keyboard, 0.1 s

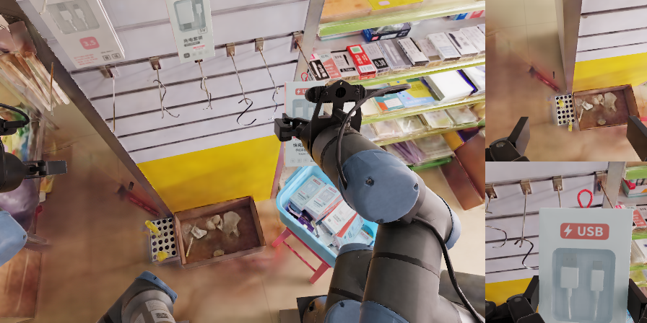R 126 497 359, -10 62 78, 100 4 9, 77. L -444 591 286, -4 88 48, 100 -1 10, 88. Camera 1869, 0 89 46, 100 0 0

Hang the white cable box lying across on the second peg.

R> a23 r18 i3 q1 x1
